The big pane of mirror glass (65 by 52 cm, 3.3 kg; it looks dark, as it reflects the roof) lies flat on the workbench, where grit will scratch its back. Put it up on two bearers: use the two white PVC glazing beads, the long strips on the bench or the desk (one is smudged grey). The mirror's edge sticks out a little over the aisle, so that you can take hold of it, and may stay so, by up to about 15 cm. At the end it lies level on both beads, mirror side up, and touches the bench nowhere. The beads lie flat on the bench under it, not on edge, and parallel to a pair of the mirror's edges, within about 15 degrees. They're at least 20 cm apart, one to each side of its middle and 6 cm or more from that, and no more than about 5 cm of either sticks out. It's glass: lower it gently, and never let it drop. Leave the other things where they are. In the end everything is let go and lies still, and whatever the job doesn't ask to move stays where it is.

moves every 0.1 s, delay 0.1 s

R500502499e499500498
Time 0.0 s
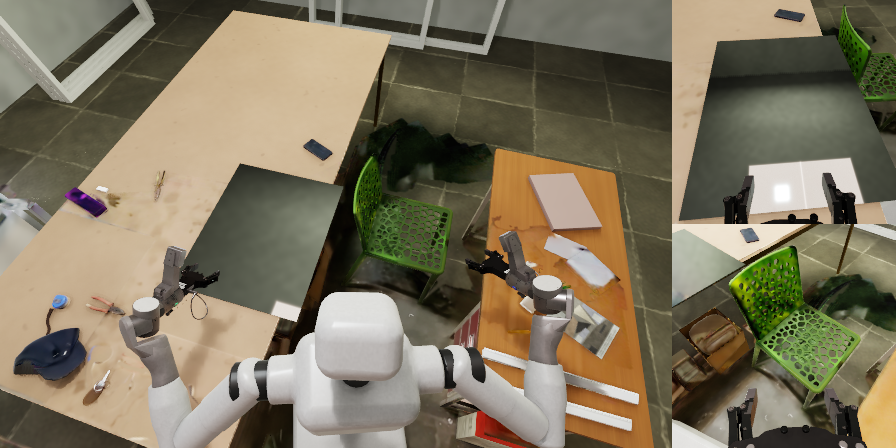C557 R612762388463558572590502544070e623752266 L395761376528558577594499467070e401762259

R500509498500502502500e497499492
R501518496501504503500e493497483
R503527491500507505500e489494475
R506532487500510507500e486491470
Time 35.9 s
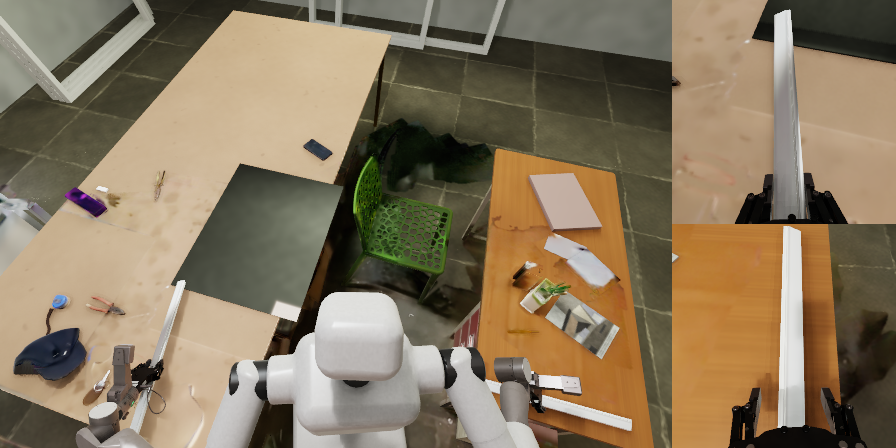C557 R664821290562576484476499403063e597741232 L354800313501571570600500499031e423744224

R498505501 L499505497
R497505500500502501500 L500504498501501500490
R498504500 L500505497501502500490
R498504500 L500505497e496493499
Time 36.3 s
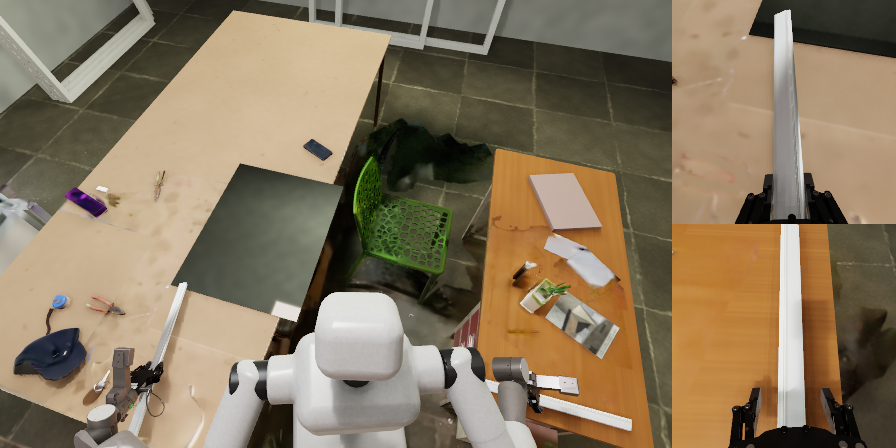C557 R663823290562577483475500403063e596743232 L353801312503571570600500496031e422742224

R499503500500501500494 L500504498501501499490e495492499
R500502500500501500494 L500505497
R500502500 L499506497500501499490
R500502500e505496501 L500504498501502500490
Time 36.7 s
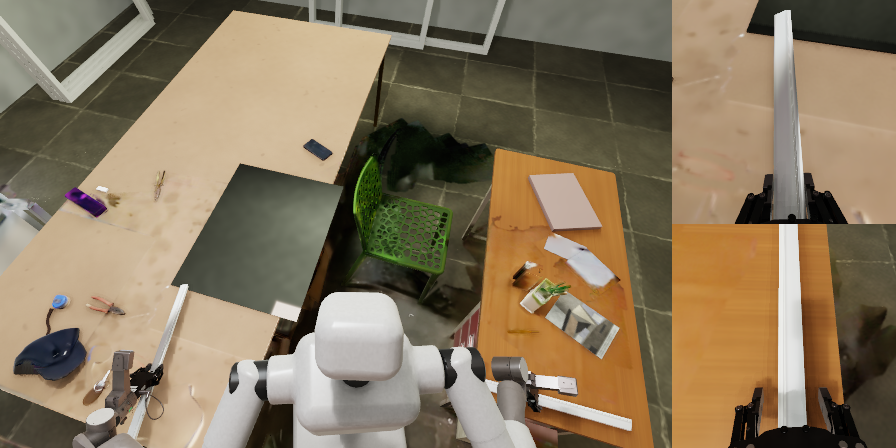C557 R663824290562577483474500403057e597744233 L353803311504571571600500494031e421740224

Re506496501 L500504498
R501501499 L500505498501502499490
R500502499 L500505498e495495501
R500502500 L499504499e495494500
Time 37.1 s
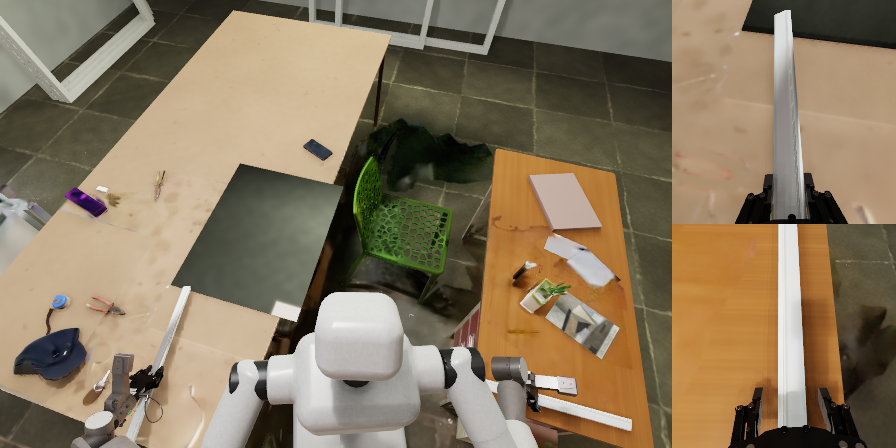C557 R663824290562577483474500404057e598743233 L353804310506570571600499492031e420740224

R500502500 L499505497500501500490
L499504497501502500490
R501502501 L500504498
R501502501 L500504499501501499490
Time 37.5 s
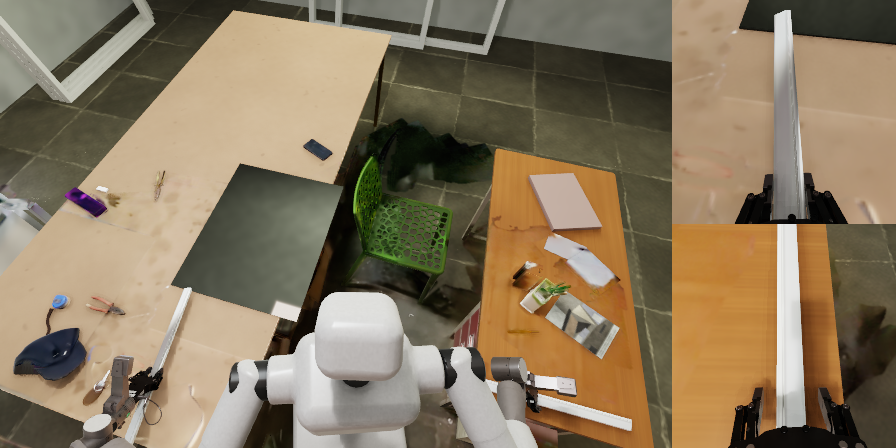C557 R662825290561577483473499404057e598743233 L352806309508569571599500490031e418739225

L500504499501502499490
R500501501 L499504499e494495501
R500501501e505496501 L499504499501501500490e495494501
R500502501e506496501 L500505497
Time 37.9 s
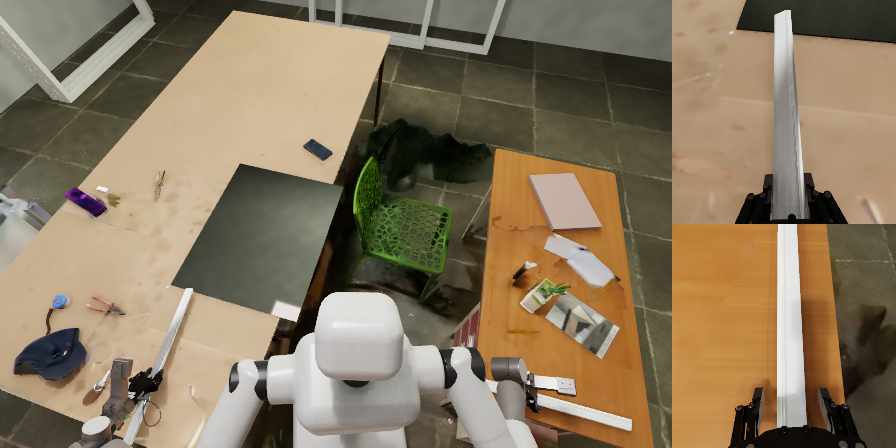C557 R662825290562577483473500404057e598743233 L352807308510568572599499487031e417739225

L499505497501501500490
R500502499 L499504498501502500490
R500502499 L499504498
L500504499501502499490
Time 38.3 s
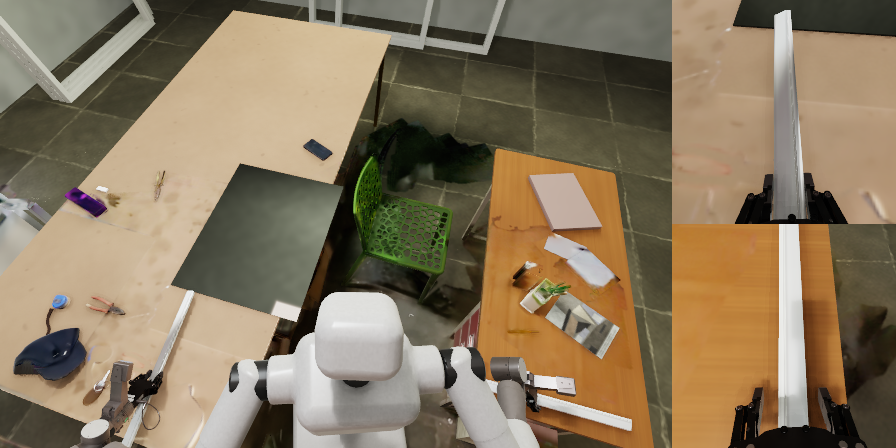C557 R663826290562577483474500404057e599742234 L352809307511568572599500485031e416738226

L500505499e494496502
L499504499e494495502
R500501500 L499505497500501500490
L499505497501502500490
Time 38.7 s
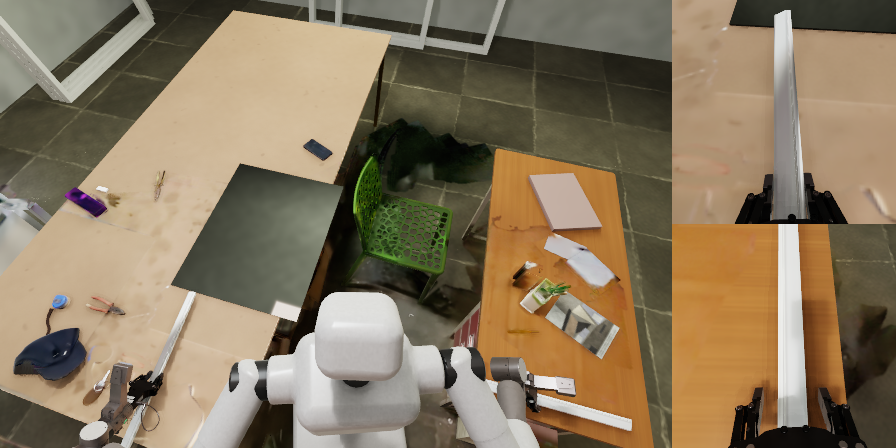C557 R663826290562577483474500404057e599742234 L351810306513567573599500483031e414738227

R500501500 L500504498
L500504499501501499490
R500501500 L500504499e494496503
L499504499501501500490e493494503
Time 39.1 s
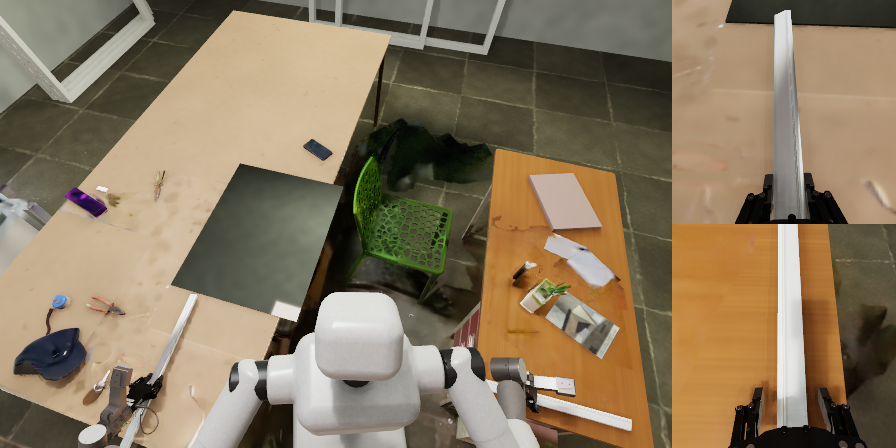C557 R663827290562577483474499404057e600742234 L351812305515566573598500481031e413738228

R500501500e504497501 L499505497500502500490
Re505496501 L499505497
R500501499 L499504498501501499490
L500504499502502499490
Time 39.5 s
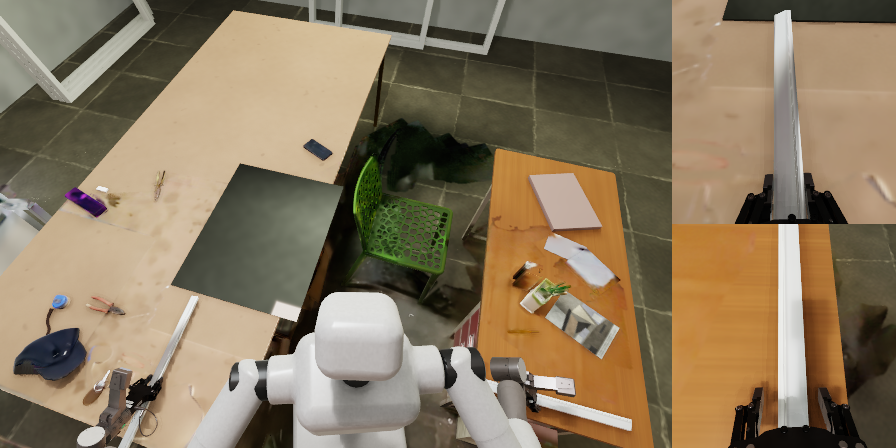C557 R663827290562577483474500404057e600742234 L351813304516566573598500478031e411737229

L499504500
L499503500501501500490e493494503
R500501500 L500503499e492492503
L500506496500502500490
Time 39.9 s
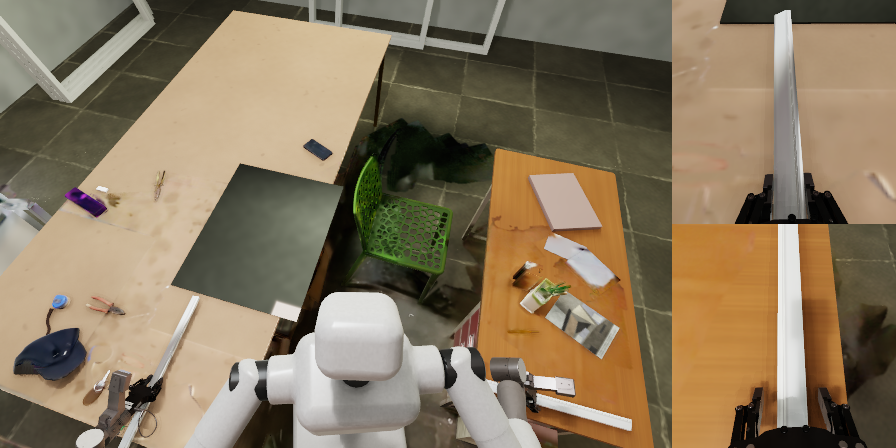C557 R663827290562577483474500404057e600742234 L350814304518565574597500476031e409737230

L499505496
R500501500 L499504499501501499490
L500504500
R500502500 L500504501e495495503
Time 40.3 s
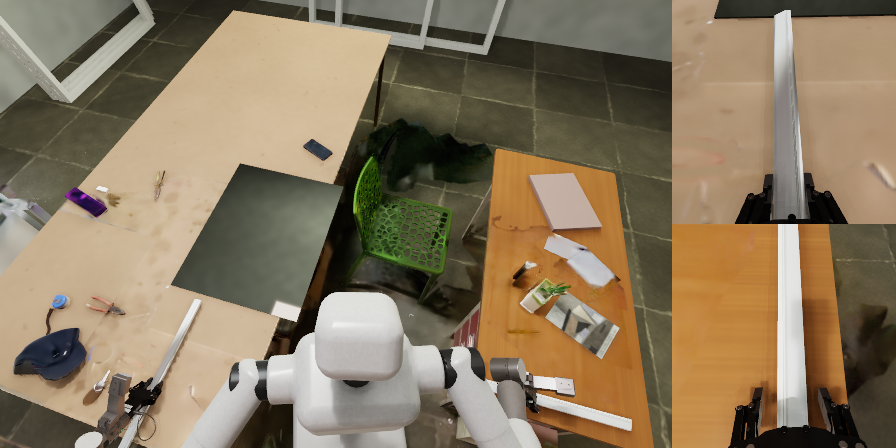C557 R663827290562577483474500404057e601742234 L350816302520565574597500474031e407736231

L500504502e494494502
L501506499
R500501501 L500506499
L500504501
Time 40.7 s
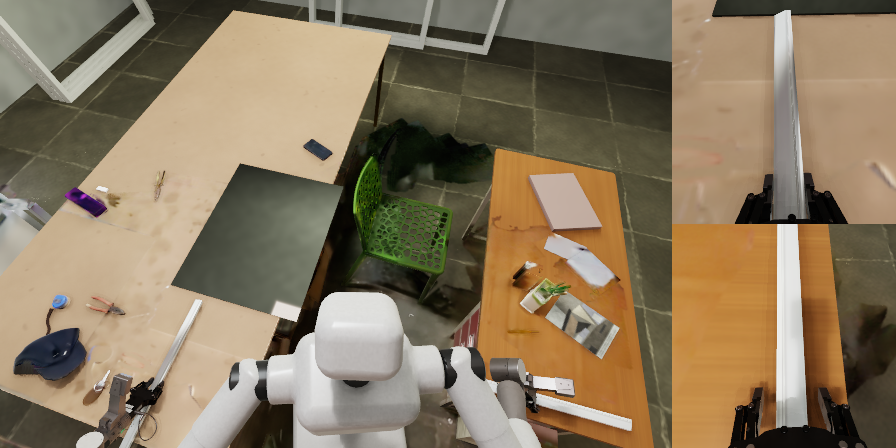C557 R663828290561577483473499404057e601742234 L350818302520564574596500473031e406736232

L500504502
L500504502
Re504497501 L500504501e496496502
Re504496501 L500504501e495495502
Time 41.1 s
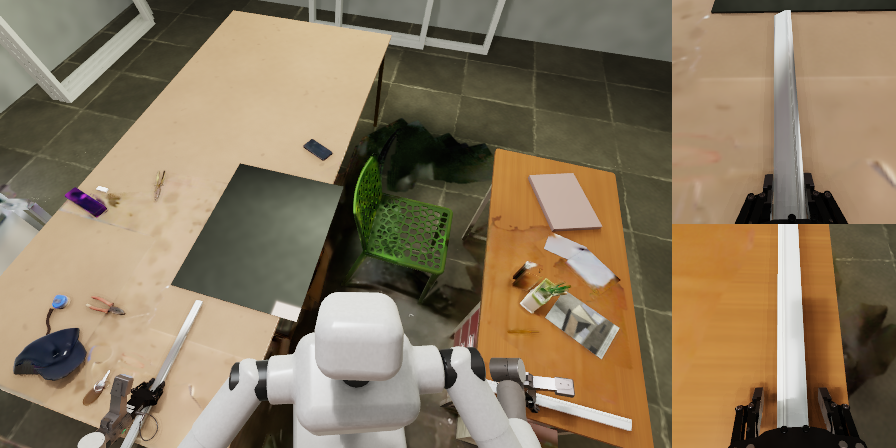C557 R663828290562577483473500404057e601742234 L350819302520564574596500474031e405736233

L500505499
L500503499
hold
hold
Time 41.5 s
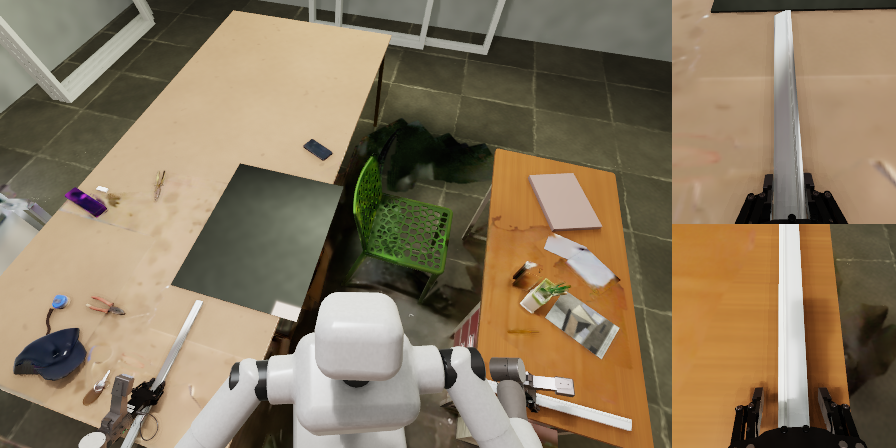C557 R663828290562577483474500404057e602741235 L350820302520564574596500473031e404735233

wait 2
R500500500500500500460 L500501500500499500523
R500500500500500500460 L500501500500499500523
R500500500500500500460 L501501500500500500520
R500500500500500500470 L500500500500500500505
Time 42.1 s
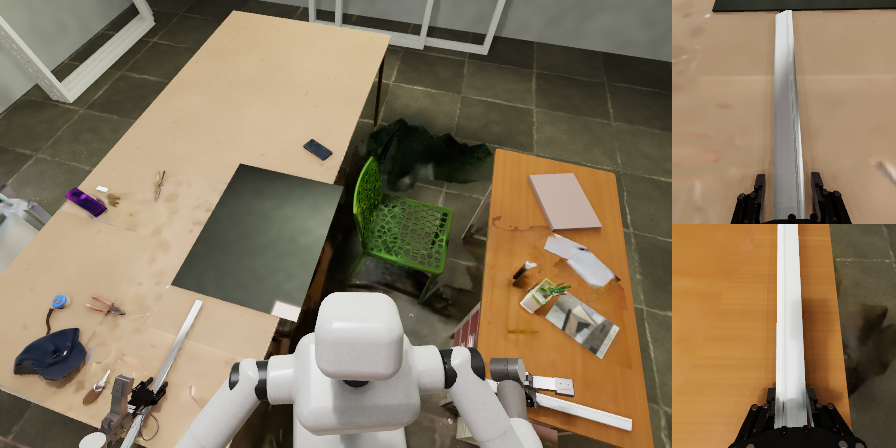C557 R663828290562577483474500404031e602741235 L350820302520564574597500474049e404735233

R500500500500500500470
R500500500500500500470
hold
R505482505500495499490 L503484507500500500511
R511463509500491499490 L507468513500500500511
